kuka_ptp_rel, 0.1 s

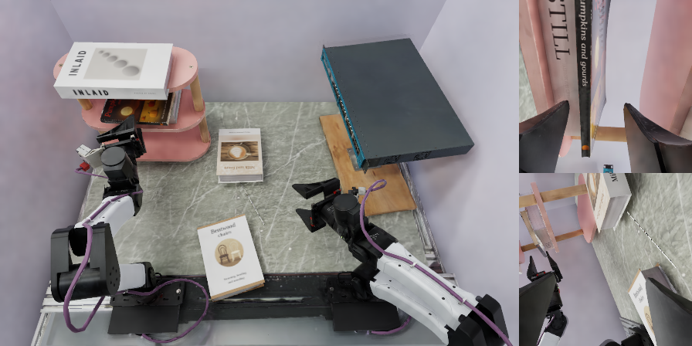R joints 36 38 18 -6 9 95, 224 -129 163, 81 40 -43, -39 -18 -90, 88. L joints 7 75 31 42 -11 -91, 415 352 257, 95 30 -2, 2 2 100, 55. Camera -179 8 966, 52 -2 -85, -2 -100 2

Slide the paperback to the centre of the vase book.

R: GRIP(88.1)
L: PTP_REL {A1 0.00, A2 0.09, A3 0.02, A4 0.01, A5 0.01, A6 -0.02}
L: GRIP(55.6)
